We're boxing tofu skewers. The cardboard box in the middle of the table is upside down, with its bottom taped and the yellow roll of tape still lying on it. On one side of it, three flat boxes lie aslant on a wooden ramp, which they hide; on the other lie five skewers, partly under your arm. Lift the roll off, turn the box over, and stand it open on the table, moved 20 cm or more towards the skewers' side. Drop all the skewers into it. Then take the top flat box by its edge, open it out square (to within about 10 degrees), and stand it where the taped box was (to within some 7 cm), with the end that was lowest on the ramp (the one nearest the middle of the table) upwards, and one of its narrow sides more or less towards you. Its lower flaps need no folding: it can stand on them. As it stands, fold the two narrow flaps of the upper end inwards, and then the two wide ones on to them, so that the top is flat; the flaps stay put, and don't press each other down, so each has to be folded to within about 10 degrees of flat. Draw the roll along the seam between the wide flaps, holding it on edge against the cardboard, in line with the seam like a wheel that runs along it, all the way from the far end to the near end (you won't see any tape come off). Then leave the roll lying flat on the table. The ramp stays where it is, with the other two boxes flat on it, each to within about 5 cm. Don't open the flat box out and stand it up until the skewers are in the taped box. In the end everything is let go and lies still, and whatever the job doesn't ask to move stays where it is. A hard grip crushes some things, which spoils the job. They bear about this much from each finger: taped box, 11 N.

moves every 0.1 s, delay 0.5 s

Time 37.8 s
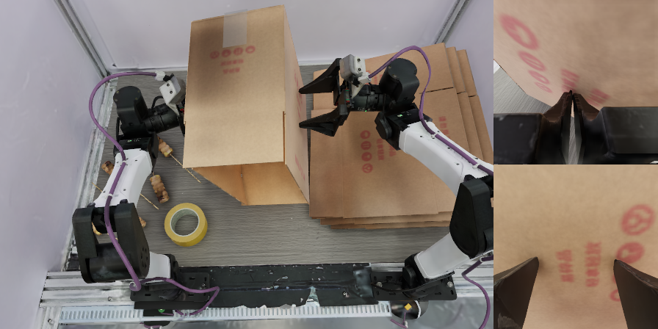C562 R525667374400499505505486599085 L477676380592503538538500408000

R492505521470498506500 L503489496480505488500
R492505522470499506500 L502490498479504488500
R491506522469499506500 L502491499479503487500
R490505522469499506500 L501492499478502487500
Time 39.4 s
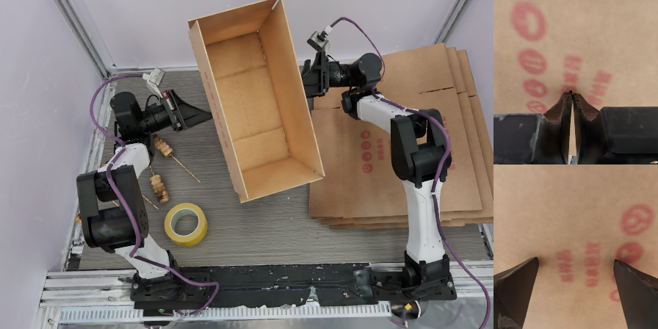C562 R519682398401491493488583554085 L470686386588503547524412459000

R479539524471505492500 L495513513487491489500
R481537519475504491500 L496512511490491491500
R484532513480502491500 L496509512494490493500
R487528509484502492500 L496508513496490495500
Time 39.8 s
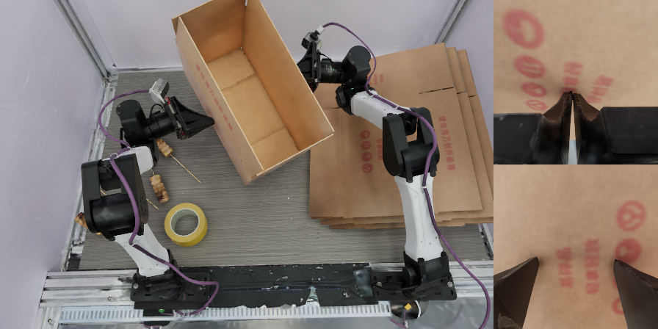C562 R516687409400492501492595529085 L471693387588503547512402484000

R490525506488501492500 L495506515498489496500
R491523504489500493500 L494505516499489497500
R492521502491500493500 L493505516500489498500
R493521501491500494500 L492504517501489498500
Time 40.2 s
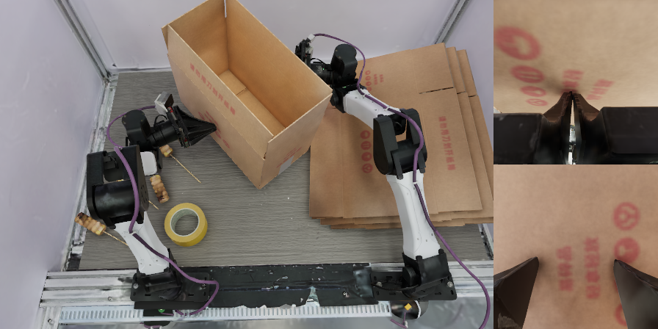C562 R511695417400498507498600506085 L471700386588503548501400504000

R494518499492500495500 L491502517502489499500
R494517499493499495500 L491502517502489499500
R494517499493499495500 L491502517501489499500
R494516499494499496500 L491502517501489499500
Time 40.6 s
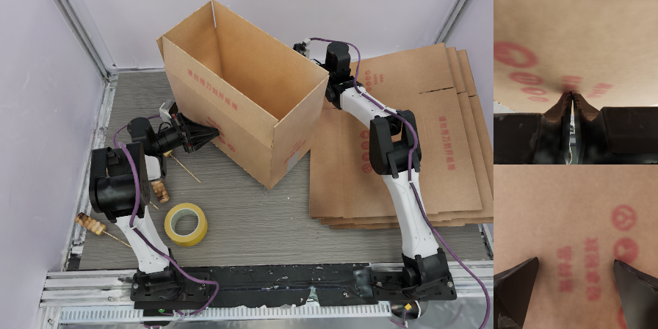C562 R509700420400504509503600497085 L473704385588502548496401512000

R496515498494499496500 L490501517502489499500
R497513496495499497500 L490499518503489500500
R498511496496499497500 L489497518504489500500
R498509495496499498500 L489496518504490501500
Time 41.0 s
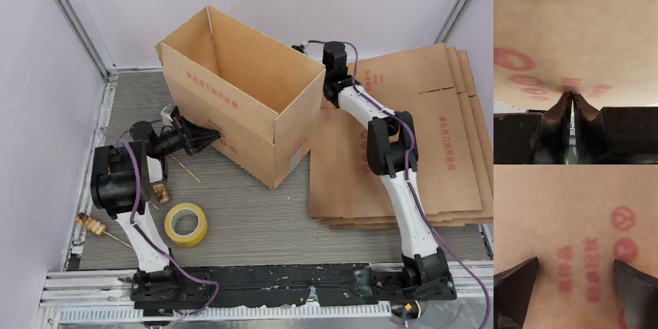C562 R509703421401507509506600493085 L473706384587502548494401515000

R498508495497499498500 L489496518504490501500
R498508495497499498500 L489496519504490501500
R498507495 L489496518504490501500
R498506495 L490495517504491501500
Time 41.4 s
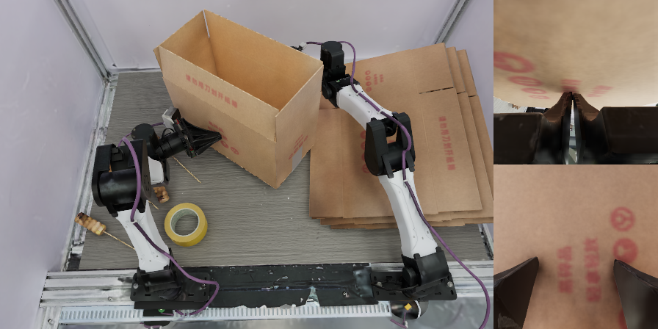C562 R508705422401509509508599490085 L473707384587502549493402517000

R498505494 L491494515504492501500
R498503494 L494493512504494500500
R498502495 L497493510504496500500
R498502494 L498493508504496500500
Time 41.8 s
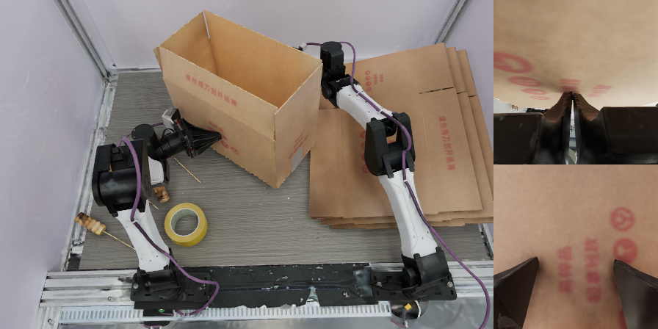C562 R508706423401510510509599488085 L473707384587502550492402517000

R498502494 L498492508504497501500
R498502494501497500500 L499492507504497501500
R498502494501497500500 L499492507504497501500
R498502494501497500500 L499492507503498501500
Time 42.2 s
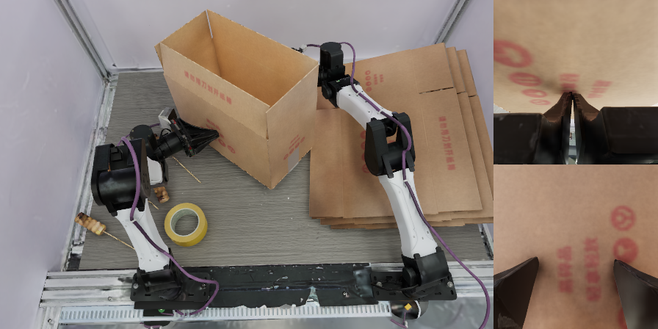C562 R508706423401512510510599486085 L471708386584502554492402517000

R498501494502497500500 L499492507503498501500
R498501494502497501500 L499492506503498500500
R498501494502497501500 L499492506503498500500
R498501494502497501500 L499492506503498501500
R497501494502497501500 L499492506504498501500
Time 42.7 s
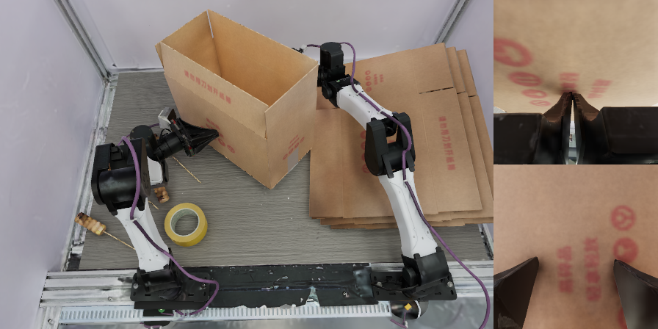C562 R508706423401512510510598486085 L471708387583502555492402516000

R498501494502497501500 L499492506504498501500
R498501494502497501500 L499492506503498500500
R498504494502497501500 L499495506503498501500
R497507494502497501500 L499497506504498501500
R497512494502497501500 L499503506504498501500
R497517494503497501500 L499507506504498501500
R498522494502497501500 L499512506504498501500
R498526494501497502500 L500514505503498501500
R501524497501497502500 L497511501502499503500
R504521500501497503500 L494507498502499505500
R510517506501497503500 L488503491500499509500
R516515512502498504500 L482502485498499511500
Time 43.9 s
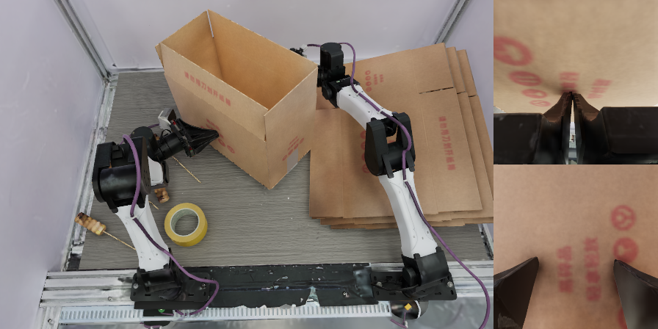C562 R508707423401512511510599488085 L471709387583501555492401515000

R519510516502500503500 L482498482497500511500
R524501520503502503500 L484498479497502510500
R528496519505505502500 L488506480494502507514
R531495518507508501500 L489511482492501506511
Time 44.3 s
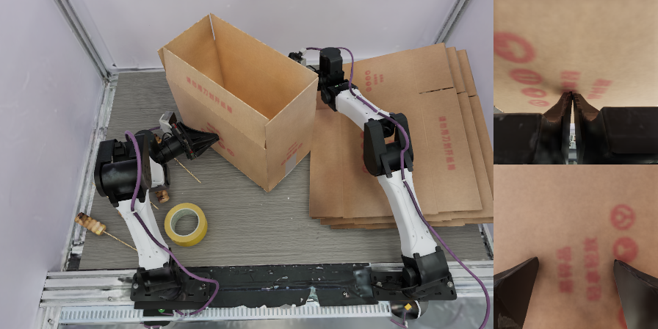C562 R508711423401510510509599490085 L471714387583502556493401514000

R541494516512511499500 L482511485491497507535
R549491514519513497500 L475507487491493510524
R556477514527515496500 L470504490491490513533
R559462517536516495500 L469503493490488515516
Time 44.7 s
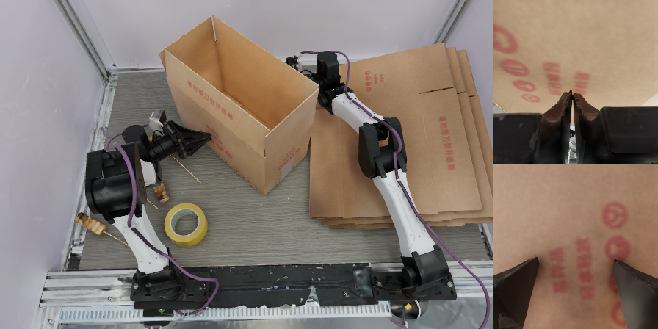C562 R507716422400508503507599492084 L466712387579510560503401512000

R562457518540517495500 L472505497489489517512
R563461519541518493500 L474507500488489518500
R563472510539518492500 L476508500487491518500
R563481503537518491500 L477507500487491518500
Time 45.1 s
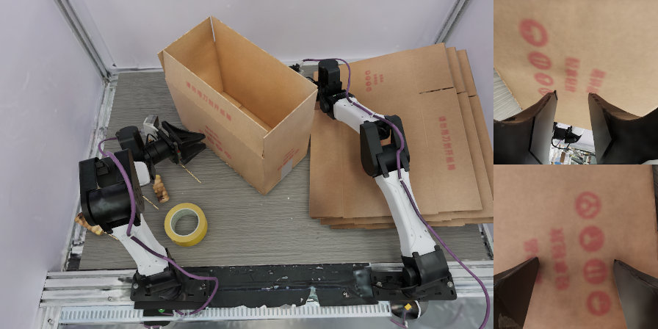C562 R509722419400509502509599491084 L461716385575521563510403520034

R553486506529516492500 L484504496490495513500
R551485504529516492500 L487502495490496512500
R550485500529516492500 L489501495490497512500
R550488495526515492500 L490498496491498512500
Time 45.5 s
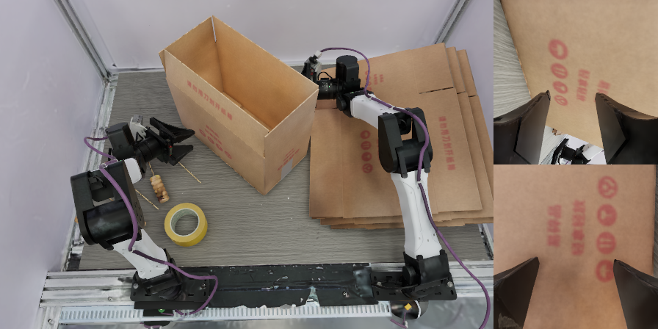C562 R521715415401512511514597519084 L451718388557540572524408532051

R553485494528515491500 L490496498492499513500
R555483496530516490500 L490498497491499513500
R553487495527515491500 L492498496491500512500
R552488492527515490500 L491500497490500513500
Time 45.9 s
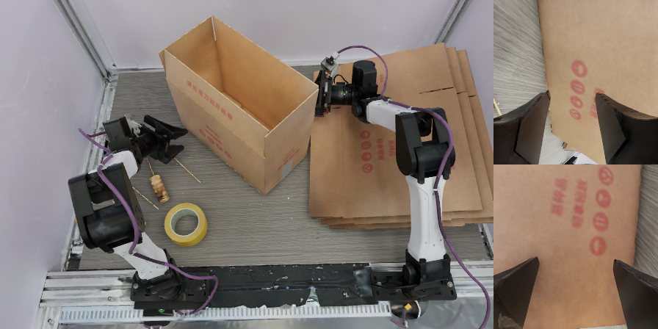C562 R530715409403515519522590538084 L444721390542556572534417544051

R551490490528515489500 L490503496489500513500
R547494491524515489500 L492505495489501511500
R537495487525514488500 L491508495487501512500
R528497485526514487500 L490511494485501512500
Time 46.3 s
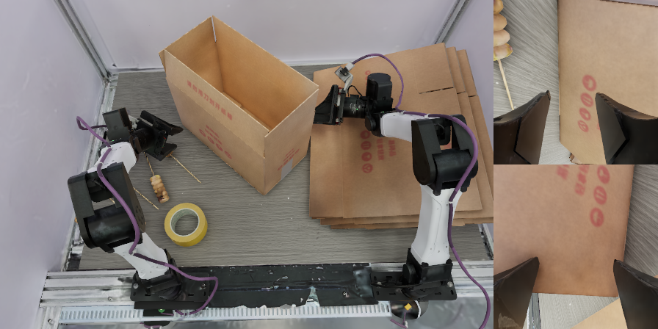C562 R538715399405518526529580552084 L439721392529566569543427552051

R524500486523514488500 L492509494487501511500
R516501488523515488489 L492508493487502511500
R506503490524514487489 L492508491487502511500
R501506487523514487492 L492507493486502511500
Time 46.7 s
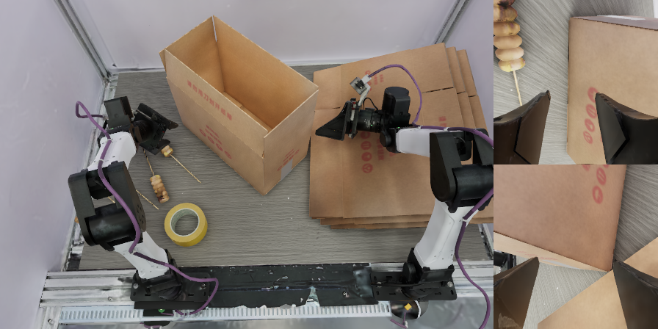C562 R545714390408520533537567564084 L435720395515574566551437558051

R500512491524515486471 L491508494485502512500
R504514500526516486472 L490508494485503512500
R508513508524516488480 L492508492486503510500
R511511514523516489466 L492508490486503510500
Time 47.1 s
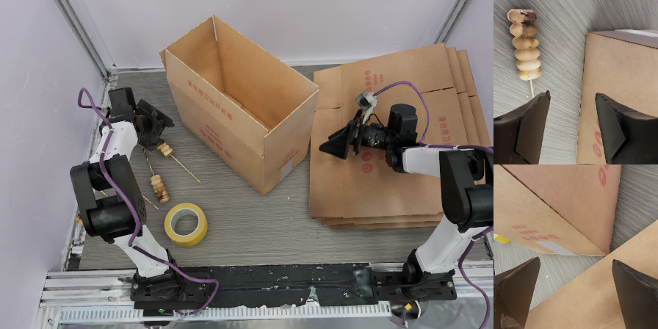C562 R547717380411523540546552572078 L431722397503581559558450565051

R513509519521516490467 L493507489486503509500
R514511518518516491477 L495506490487503508500
R514511517515515492500 L496505490488503506500
R516507518513515494500 L498505489489503504500
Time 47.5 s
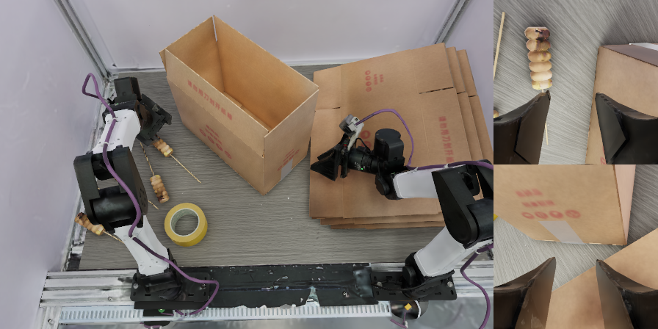C562 R540724368414527544551534579046 L427723399491585552563464569051

R517502519512514496488 L497505489489503505500
R518501518511514497488 L497505491488504505500
R518501516510513497494 L496505491487504506500
R517502515509512497500 L496505491487504505500
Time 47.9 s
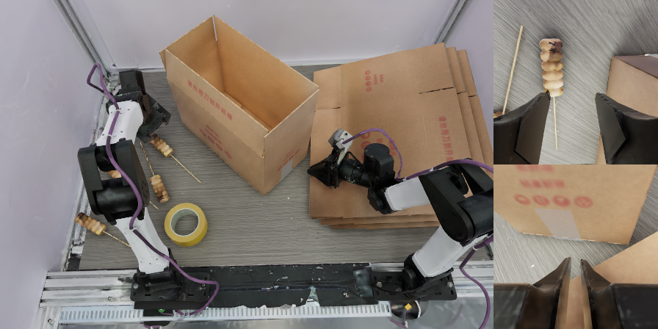C562 R537729366418529550555517581013 L424724400481587545566477572051

R517499516507512498500 L496506489487503505500
R519497517506512500500 L496506488486503504500
R520495517505512501500 L499505488488503502500
R520495516505511501500 L501504487490503500500
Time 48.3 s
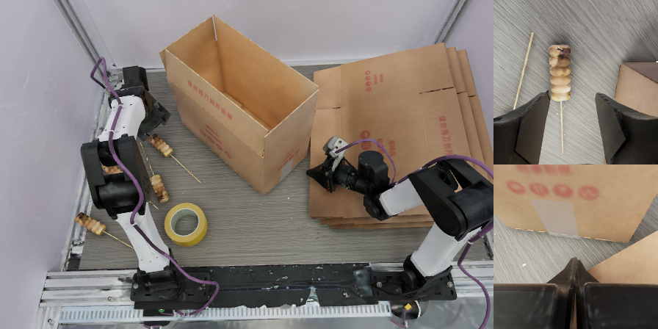C562 R536733366421529554558508581000 L422724401475588540567486573051

R520496516504511501500 L503503485492503498500
R520496515504511501500 L504502486493503498500
R517497514503509501500 L504502488494503497500
R513496512502507501500 L504502488494503497500
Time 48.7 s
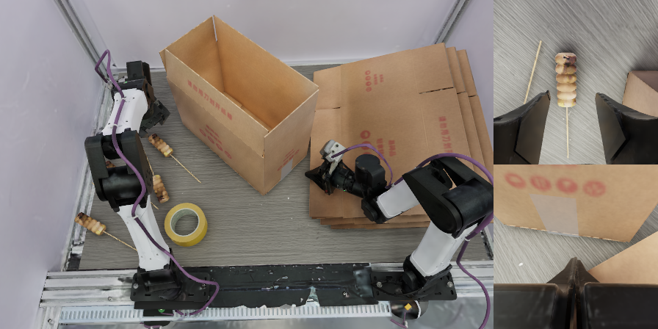C562 R535734366422529555559504581000 L419725403469589534568496573051

R508496509502505501500 L504501490495502497500
R503497504 L504501493497502497500
L504500497499501498500
L503500499
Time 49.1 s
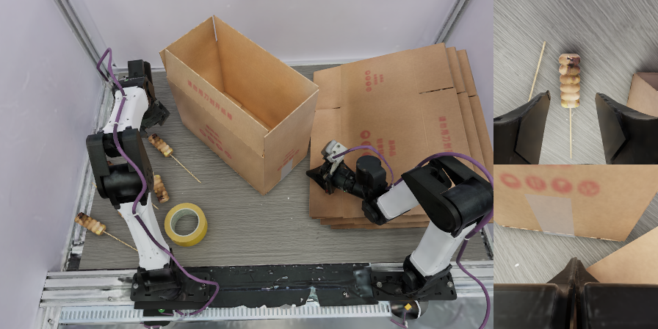C562 R536734367424528558561502579000 L419725402467589532569499573051

R499502498
R499502498
R499502498
R500502498
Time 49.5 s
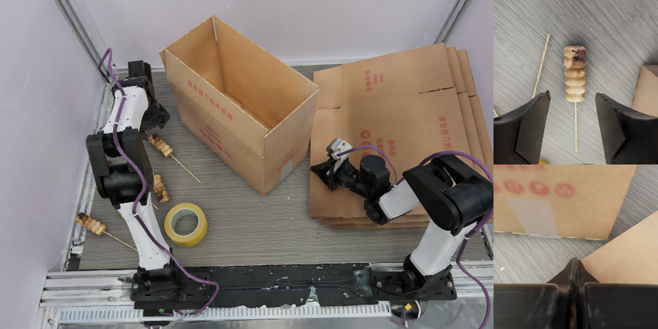C562 R539733370427526563566500575000 L419726400469591528570502571051

R500502498
hold
hold
hold
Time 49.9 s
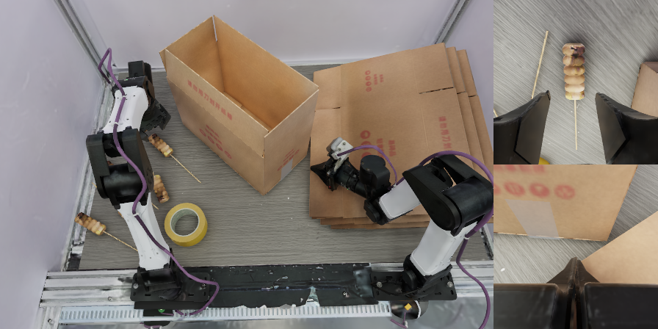C562 R539732370427526564566500575000 L420726399470591528570501571051

hold
L501505498
L503510496502499502500
L507520492504498504500
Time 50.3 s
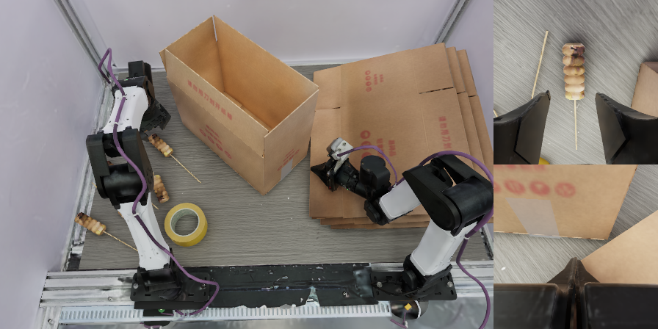C562 R539733369427526564566500575000 L420726399470591528571501571051

L509524490507497506500
L507521497509497506500
L502515506511496506500
L497507513511496505500
L495506512509496504500
L495507509506497503500
L495508507505497502500
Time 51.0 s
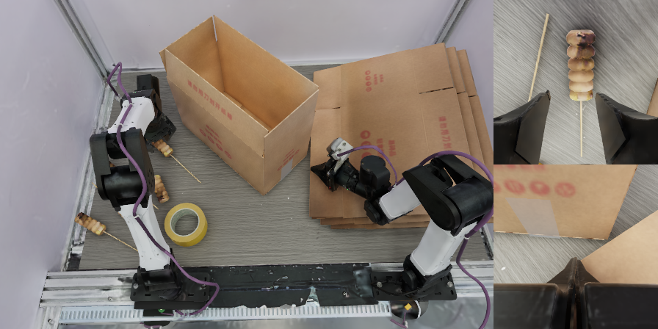C562 R539733369427526564566501575000 L422734394469592525571504571051

L496510504503498502500
L497510502502498502500
L497512501
L497513500
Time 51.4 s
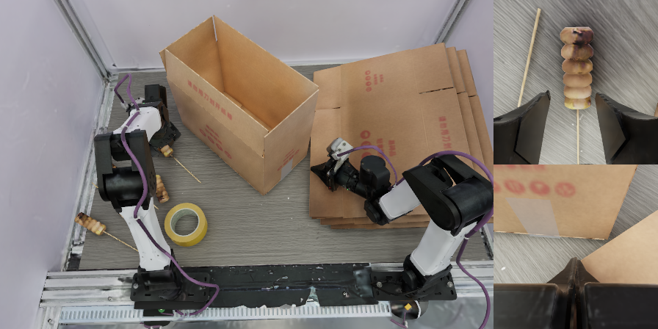C562 R539733369427526564566501575000 L424740394466589530570502571051

L497514499
L497514499
L497514499
L497514498498498502500
